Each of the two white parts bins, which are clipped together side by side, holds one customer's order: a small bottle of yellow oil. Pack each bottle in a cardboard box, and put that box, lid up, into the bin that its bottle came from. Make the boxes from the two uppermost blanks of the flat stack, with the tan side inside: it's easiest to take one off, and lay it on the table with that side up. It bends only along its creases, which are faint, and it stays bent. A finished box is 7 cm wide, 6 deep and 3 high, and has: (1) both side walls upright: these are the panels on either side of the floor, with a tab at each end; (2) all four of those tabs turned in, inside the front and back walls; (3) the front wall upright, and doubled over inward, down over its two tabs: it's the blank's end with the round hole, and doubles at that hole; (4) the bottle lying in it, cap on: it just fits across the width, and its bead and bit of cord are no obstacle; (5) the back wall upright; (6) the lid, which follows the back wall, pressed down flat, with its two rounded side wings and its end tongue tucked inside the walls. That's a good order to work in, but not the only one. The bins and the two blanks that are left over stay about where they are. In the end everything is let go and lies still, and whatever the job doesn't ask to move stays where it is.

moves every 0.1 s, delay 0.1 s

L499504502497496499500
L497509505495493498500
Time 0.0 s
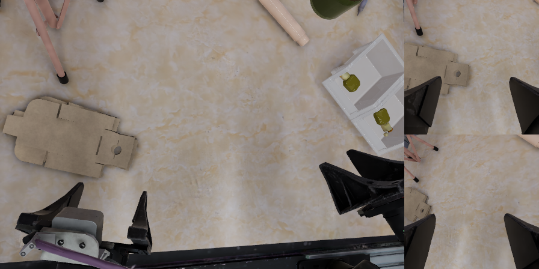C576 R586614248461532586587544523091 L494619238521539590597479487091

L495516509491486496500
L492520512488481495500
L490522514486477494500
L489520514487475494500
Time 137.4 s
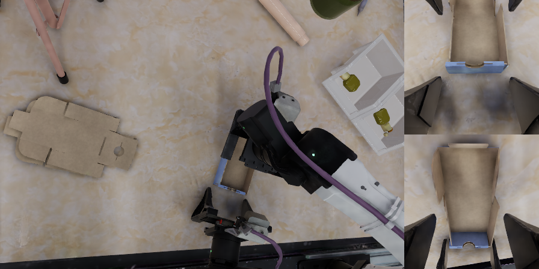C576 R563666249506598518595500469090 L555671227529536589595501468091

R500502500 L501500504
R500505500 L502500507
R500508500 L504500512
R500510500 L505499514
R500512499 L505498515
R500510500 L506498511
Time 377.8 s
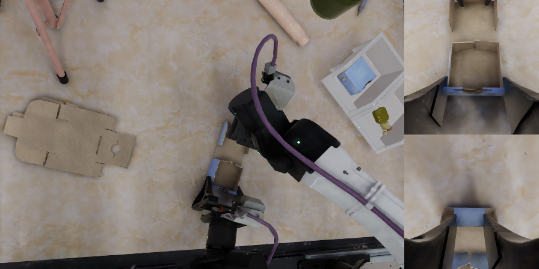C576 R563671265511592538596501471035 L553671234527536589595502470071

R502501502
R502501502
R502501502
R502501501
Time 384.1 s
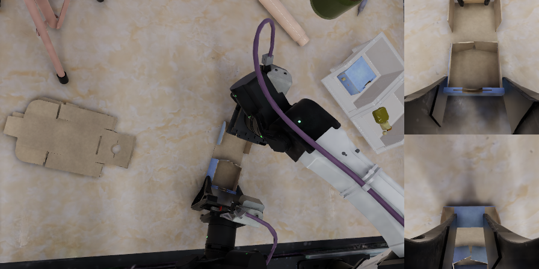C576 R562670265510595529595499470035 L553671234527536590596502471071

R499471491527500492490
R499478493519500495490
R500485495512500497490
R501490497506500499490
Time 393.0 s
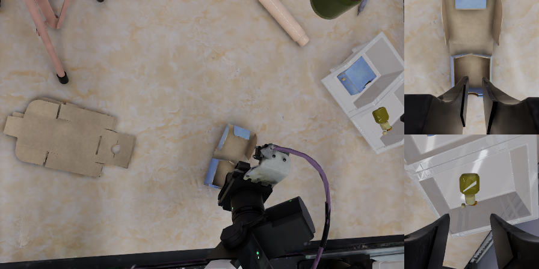C576 R662650274487596526592502538055 L555660239520577561596498470021

L495514502499501503500
L495511501499501503500
L497507499
L499502500
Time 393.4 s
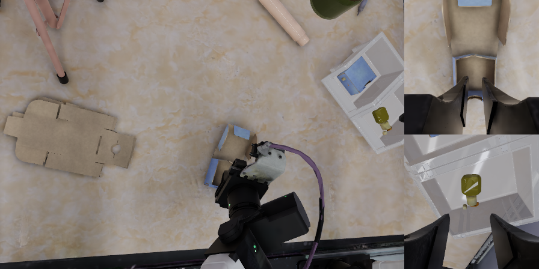C576 R662651274486595526592503538055 L554663240519578560595500470021

hold
hold
R500504501500498499500 L500502502
R500508502500496499500 L502504504
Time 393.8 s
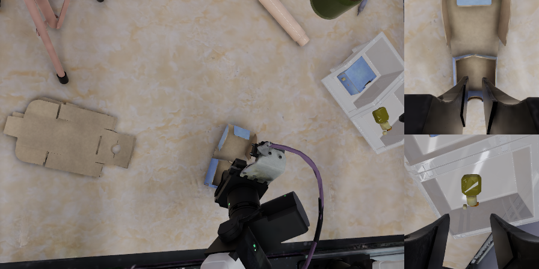C576 R662651274486596526592503538055 L554663240519578560595501469021

R500520503500494499500 L503508504
R500531503500493500500 L503512504
R500541502499494500500 L503514503
R500542502500495500500 L502515502
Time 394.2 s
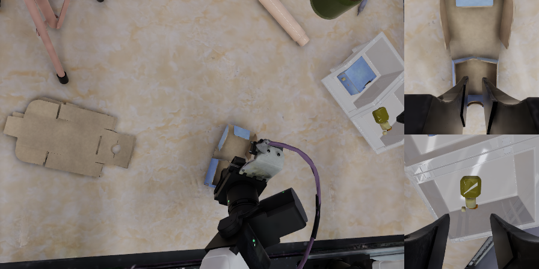C576 R662654274486596525591503541055 L554666241518578560595501469021

R500534504501496500500 L502512501
R500527505503497499500 L502510501
R500522506503498499500 L503507502
R499522504502498500500 L503507502
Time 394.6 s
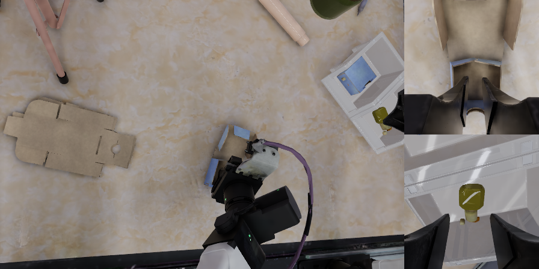C576 R662664274485596523590504543055 L554670241518578559595501469021

R500520503 L502507501
R499516502 L501505501
R498515500 L501502501
R498515500
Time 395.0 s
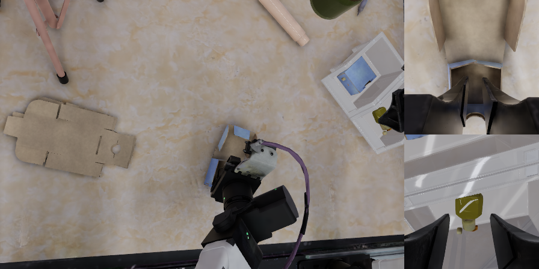C576 R662667274485596524590503543055 L554672241518578560595501469021

R498516499
R497518499
R497516499
R497512499
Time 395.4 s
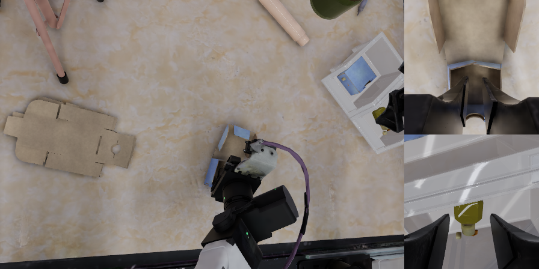C576 R662670275485596525590503543055 L555672241519578560595501469021

R498509500
R497508499
R497508498
R497508498
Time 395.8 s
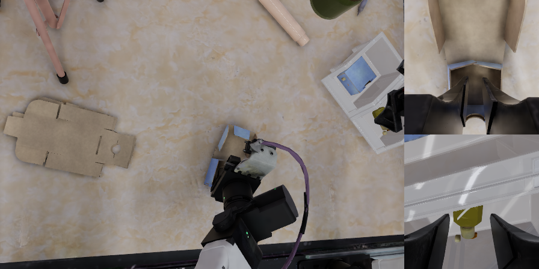C576 R662671275485596525590503543055 L554672241518578560595501469021

R498507498
R499504500
hold
hold
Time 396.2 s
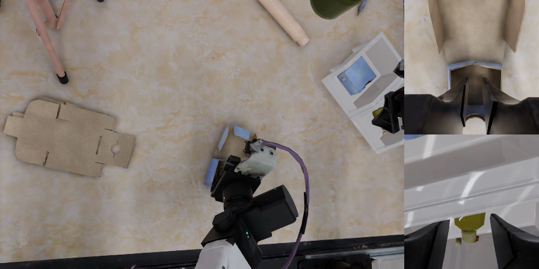C576 R662672274484596525590503544055 L554672241518578560595501469021

hold
hold
hold
R499500499500500500493 L501499500501499500513
R499500499500500500493 L501499500501499500513
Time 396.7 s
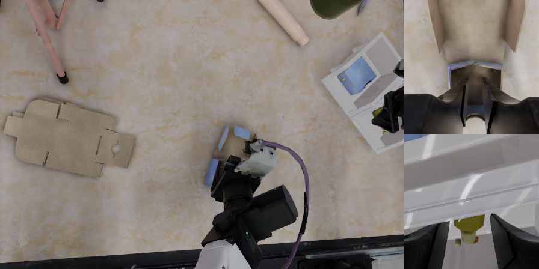C576 R662672275484596525590503544054 L554672241518578560595501469022

R500500499500500500494 L501499500501499500509
hold
R501498501
R500498501
R500498501501500499489 L500499501501499500513
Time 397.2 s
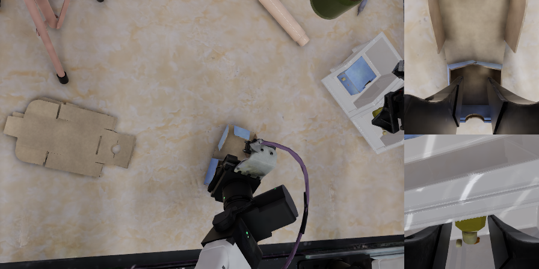C576 R661673274484596524590504544048 L554673241518578560595501469033

R500498501501500499489 L500499501501499500513
R501498501501500499492 L500499501500499500509
R501498500
R501498500
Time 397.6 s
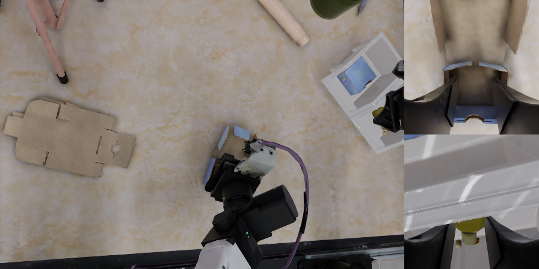C576 R661673274484596525590503544038 L554672241518578560595501470046

R501498500
R501497500500500500489 L500499500500500500513
R501497500500500500489 L499499500500500500513
R500497500500500500492 L499500500500500500509
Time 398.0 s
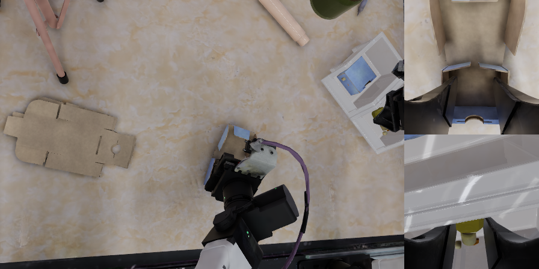C576 R661673274484596525590503544034 L555672241518578560596501470058

R500497500500500500493
R500497500500500500493
R501497500500500500493
R500497501
R500497501
R500497501
R501497501
R501497501
R501497501
R500497502
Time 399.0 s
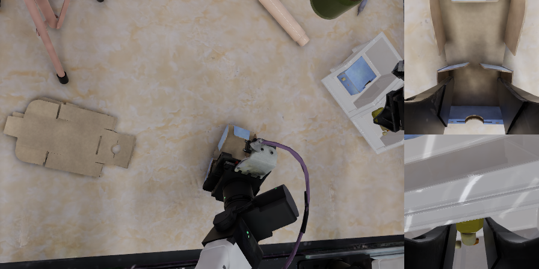C576 R661673274484596524590503544034 L555672241518578560596501470058

R501498503
R501498503
R501499501
hold
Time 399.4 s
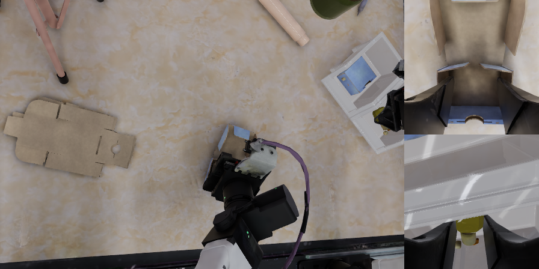C576 R662673274484596525589503545034 L555672241518578560596501470058

hold
hold
R499494501 L499500499500500500488
R499488501 L499500499500500500488
R498473502 L499500499500500500480
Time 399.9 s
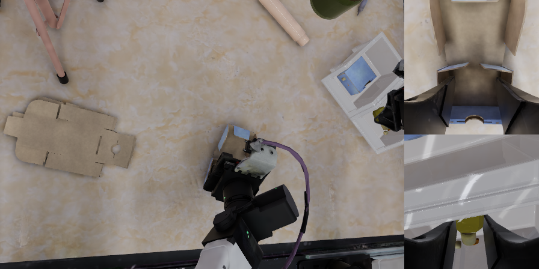C576 R662672274484596525589503545034 L555672241518578560596501470051

R498460503 L499500499500500500488
R496452502 L499495499500500500491
R494450500 L499489499
R487463493 L499476498501501499500
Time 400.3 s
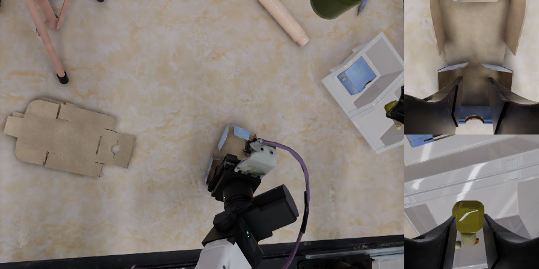C576 R662661278485595527589501545034 L554672241518578560596501470035

R481478487496501501490 L499462498502501499500
R468490481495502501490 L501454499503501498500
R460494479496502501504 L503452500504501498500
R465499480496503501500 L504462500503501499500
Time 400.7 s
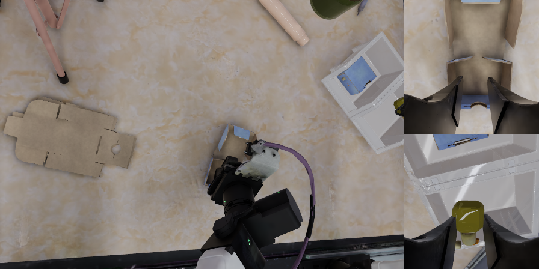C576 R656652277485595528588501547033 L553665241518577561596501471035

R465500482497500500500 L499475496503501500500
R466503483497498500490 L495485492504501500500
R461506481497496500490 L492488489504501499500
R469505485498496499504 L493491490504501499500
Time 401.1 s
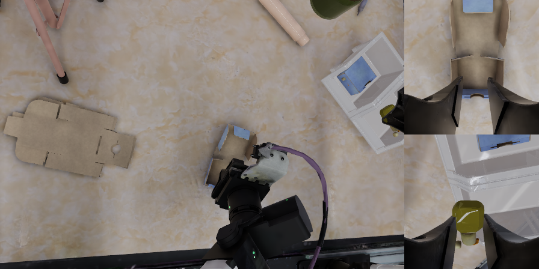C576 R644650271483595525586503550033 L553659239519576563595501470035

R469504488499496499500 L490493487505500498500
R469504488500496499500 L487495484507500498500
R463506485499495499490 L482496479508500497500
R469507487499496499490 L488493485508499496500
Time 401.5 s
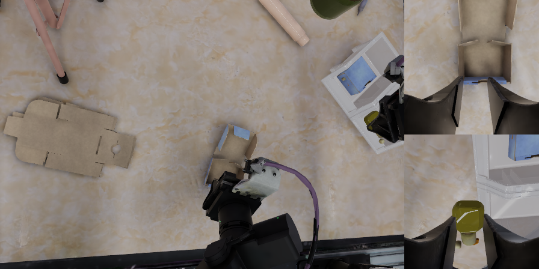C576 R633649267480595523582503558033 L548658234519574565595503468035

R468506488499495499504 L490491490508498494500
R468508488499496499500 L490493492507498493500
R463509485498495499500 L485496488507498494500
R469508487499496499490 L489495491506498494500
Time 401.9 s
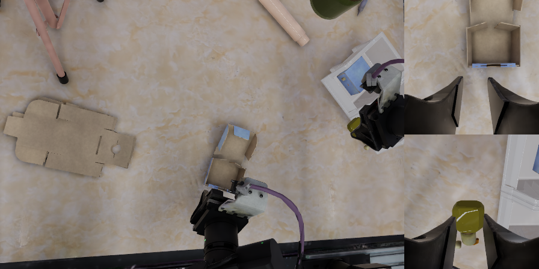C576 R621649263478595521576503565033 L542658229521569569595502468035

R469508488499496499490 L487496496504498490500
R469509488499496498504 L482499501503498487500
R464510486499495498500 L474503501501498485500
R469510487499496498500 L482499502501499486500
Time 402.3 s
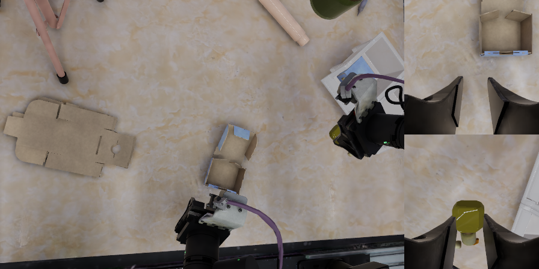C576 R609649259476595519570503572033 L535659226525565572595497470035

R470510487499496499490 L488498502500501485500
R470510488500497499490 L490500500500503485500
R464511487500496498504 L483504499499503485500
R470511488499496498500 L488502498499504488500
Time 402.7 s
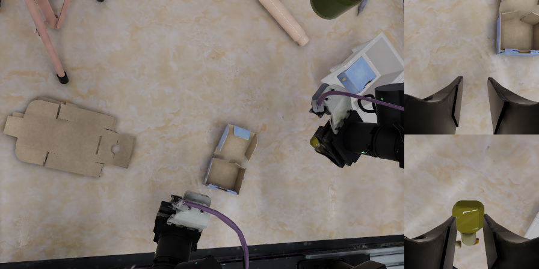C576 R598649255475595517563503578033 L526660226530561573595484474035

R470511489499496498500 L495499499500505490500
R470512489499497498490 L498499498500506491500
R464514488499496498490 L495503498500505492500
R469515490499496498504 L496502498500505494500
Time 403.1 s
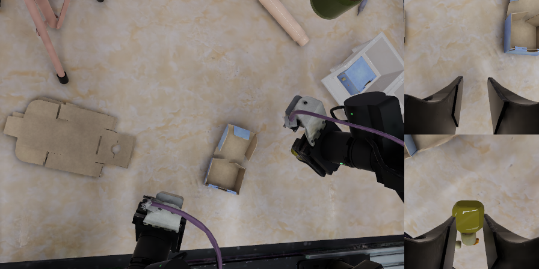C576 R587649251474595515556502583033 L520660226535558573593474475035

R469517491499496498500 L503499498500505496500
R468520492499497498500 L507498498500506498500
R463523491498496497490 L508499499500505499500
R468521493498496498490 L507499499501505499500
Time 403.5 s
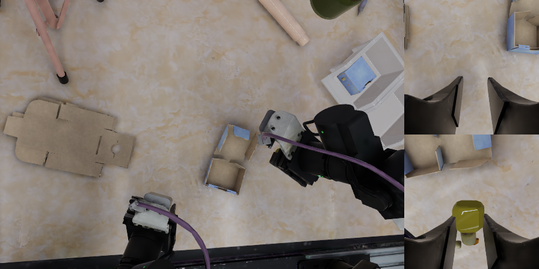C576 R576650246472595513548502588033 L519661226538557573592470475035

R467521495499496498504 L506499500501504499500
R465518497500496499500 L506499500501504499500
R461517497501496499500 L505499500500503499500
R468516499501497499490 L503500500
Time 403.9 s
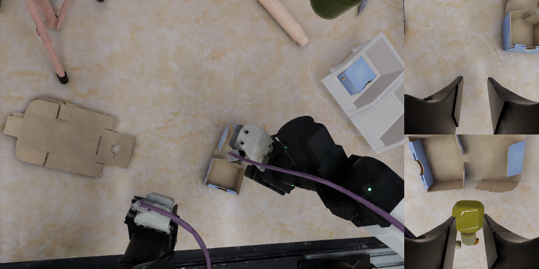C576 R566654241472596509540503592033 L520660226541556572591469473035

R474517500501498499490
R479518502501499499504
R479518503
R480518502501499499500
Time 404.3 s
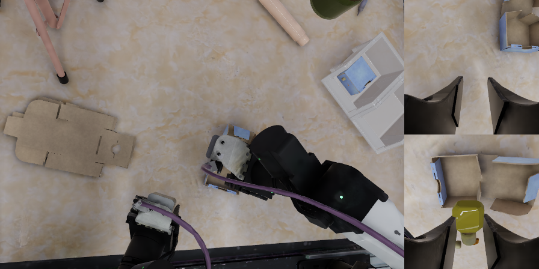C576 R558657239471596507534503594033 L520660226542555572590469471035

R483516502501500499490
R486515504501500499490
R488514504501501499504
R487514504
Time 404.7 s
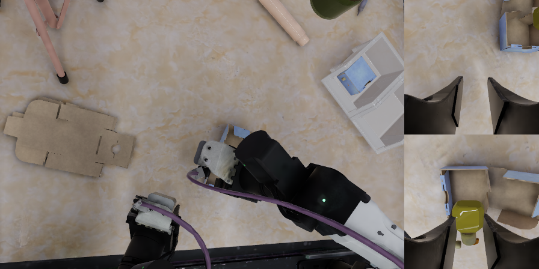C576 R554659238471595506531503595033 L520660226542555572590469471035

R488514503501501498500
R488514503501500498490
R489514504
R492513504501501499504
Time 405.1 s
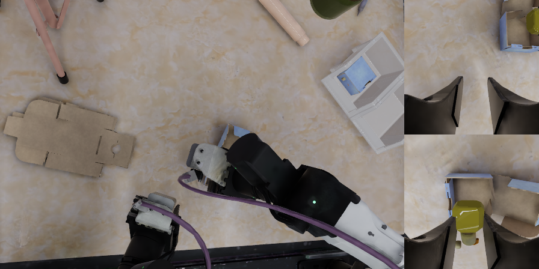C576 R551660237471596506529503596033 L520660226542555572590469471035

R495512505
R496511505
R497511505500502498490
R498511504
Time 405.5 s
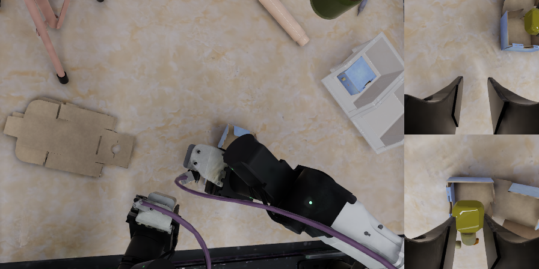C576 R550660237471595506529503596033 L520661226542556572591469471035

R498511504500502498504
R498510503
R498506503
R499502502501501500490
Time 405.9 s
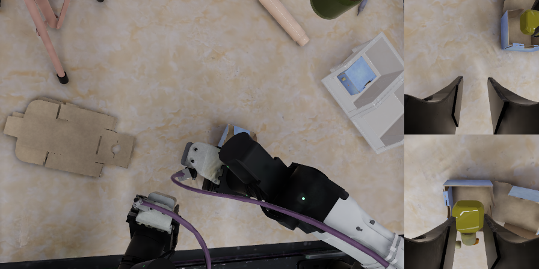C576 R550663238472596506530503595033 L520661226542556571591469471035

R499500501
R499500500500500500504
hold
hold
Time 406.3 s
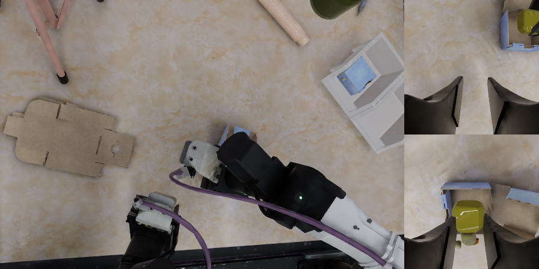C576 R549663238472596507531502595033 L520661226542556571591469471035

R501500499500500500490
hold
R501503500500500500504
R502506501
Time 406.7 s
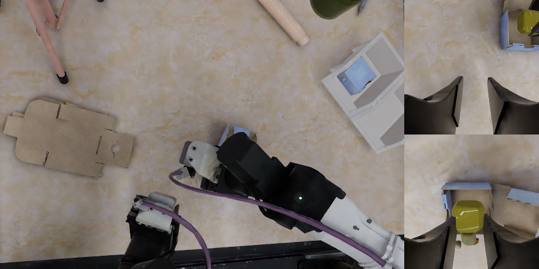C576 R549663238472596507531502595033 L520661226542556571591469471035

R502511501
R502515500499500500490
R504515499
R506518497498499498504
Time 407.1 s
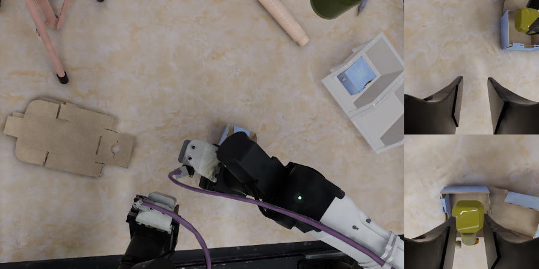C576 R548664239471595509531501595033 L520661226542556571591469471035

R506518496
R506518496
R506518497498500498490
R506518497
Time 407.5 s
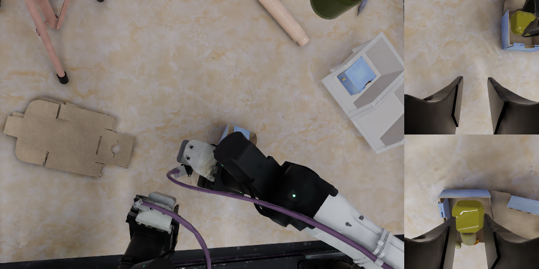C576 R548666239471595508531501595033 L520661226541556572591469471035

R506518497498500499504
R506516496
R506513496
R505510496499499499490
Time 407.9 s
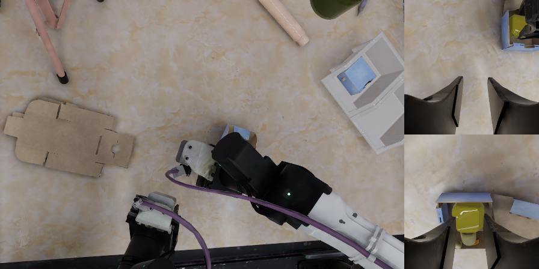C576 R548669239471595508531501595033 L520661226541556572591469471035

R506509497
R507509496498499498504
R506507496
R503504498
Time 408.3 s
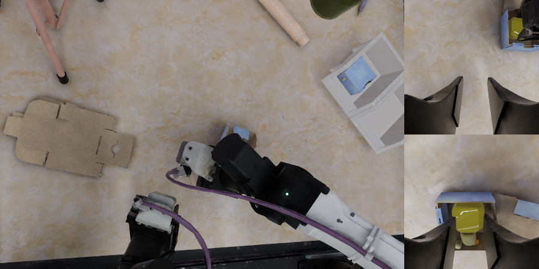C576 R549671238472596508531501595033 L520661226541556572591469471035

R502502498499499500490
R502502499
R501501499499500500504
hold
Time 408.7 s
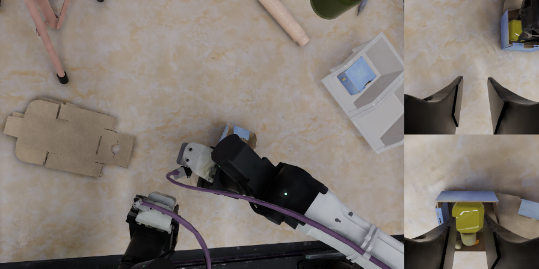C576 R550672238473596507530502595033 L520661226541556572591469471035

hold
R500499502500500500490
R500499502
R500499502500500500504
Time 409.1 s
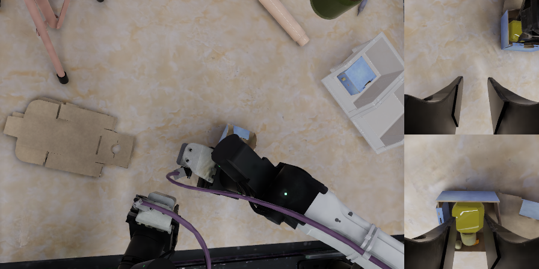C576 R550672237472596506530502595033 L520661226541556572591469471035

R499498501
R499498501
R499498501501500500490
R499498501
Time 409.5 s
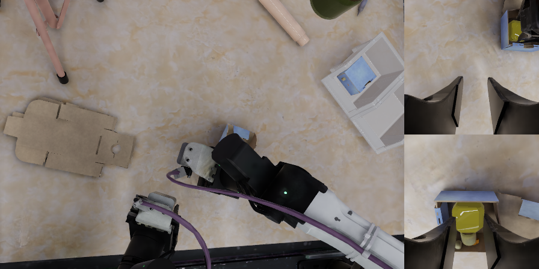C576 R550672238473596506530502595033 L520661226541556572591469471035

R499498501501500501504
R499498501
R499498501
R499498501501500500490
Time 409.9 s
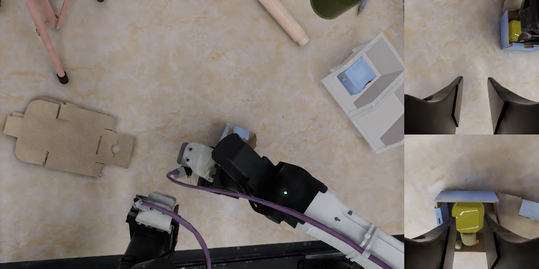C576 R550672238473596506530502595033 L520661226541556572591469471035

R499498501
R499498501501500500504
R499499502501501500500
R500501502
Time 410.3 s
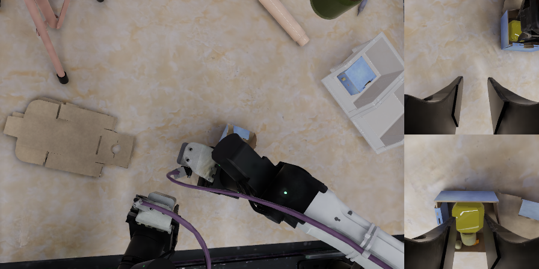C576 R550672238473596506530502595033 L520661226541556572591469471035

R500501502501502500490
R500501502
R500501502500502500504
R500501502
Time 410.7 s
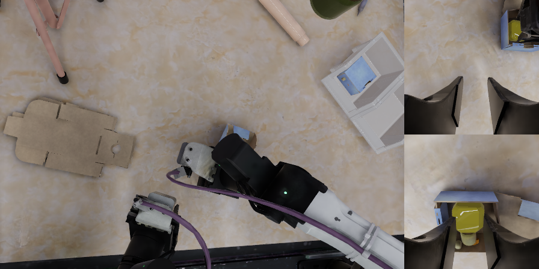C576 R550672238472596506530502595033 L520661226541556572591469471035

R500501502500501500514
R500501502
R500501502500501500496
R500501501500501500487
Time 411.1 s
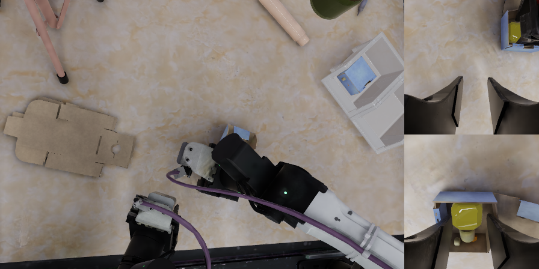C576 R550672238472596507530502595044 L520661226541556572591469471035

R500501501500501500490
hold
hold
hold
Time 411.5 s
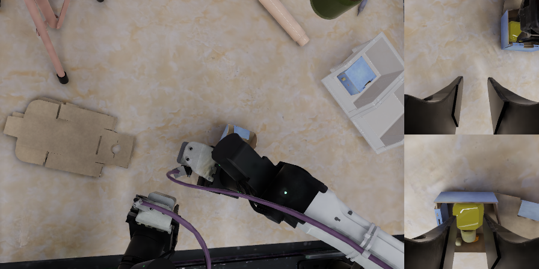C576 R550672238472596507531502595034 L520661226541556572591469471035

R500501501500500500506
R500501501500500500506
R500501500500500500505
hold
hold
